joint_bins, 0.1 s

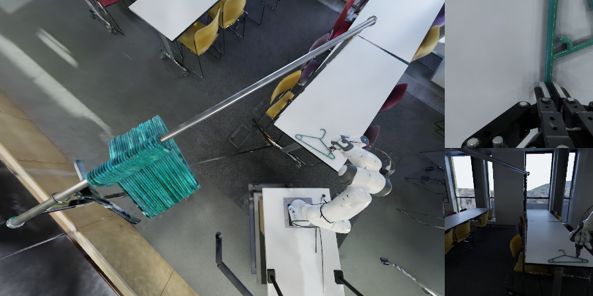R joints -17 43 -17 -105 22 144 -83, -354 -530 16, 0 0 -100, 82 57 0, 8. Camera 665 -274 1329, 0 -19 -98, -100 -1 0

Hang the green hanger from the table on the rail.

128 126 128 128 128 127 128 0
